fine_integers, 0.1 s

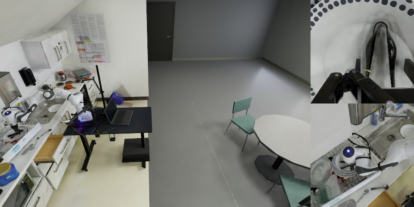R 720 306 79, 18 -11 -98, -85 49 -21, 70. Camera -948 1936 1553, -5 -83 -56, -100 6 0
71991,30613,7880,-15099,26256,-2744,6965

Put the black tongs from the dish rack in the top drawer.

72513,30899,7439,-15045,26367,-2585,7004
